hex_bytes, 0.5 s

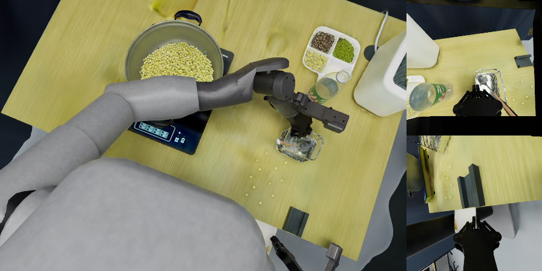R 219 910 -182, -39 64 66, 57 73 -38, 3. L 299 793 136, 57 77 -29, -45 0 -89, 2. Camera 887, 0 99 15, 100 0 0

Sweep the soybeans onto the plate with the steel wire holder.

7FA8038017FF7FC801FFF7ED7FD822800800800FFF
